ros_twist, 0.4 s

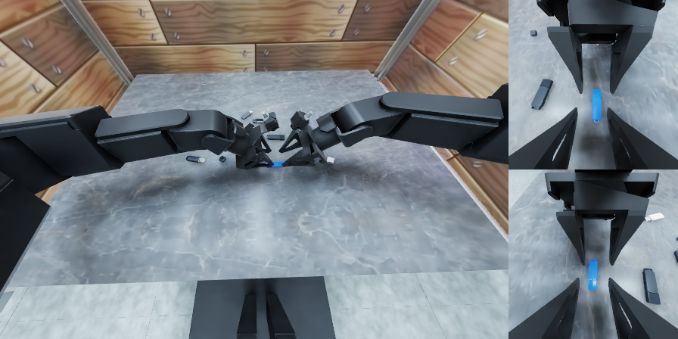R 443 -60 40, -6 75 -66, 100 8 0, 44. L 445 -15 35, 6 -73 -68, -100 -9 0, 44. Base. Camera 218 24 367, 49 0 -87, -1 -100 -1

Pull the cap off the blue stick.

right_twist: {linear: {x: 0.003, y: -0.005, z: -0.002}, angular: {x: -0.01, y: -0.01, z: -0.01}}
right_gripper: {position: 0.045}
left_twist: {linear: {x: -0.005, y: -0.005, z: 0.003}, angular: {x: 0.00, y: -0.01, z: -0.01}}
left_gripper: {position: 0.045}
cmd_vel: {linear: {x: 0.000, y: 0.000}, angular: {z: 0.000}}
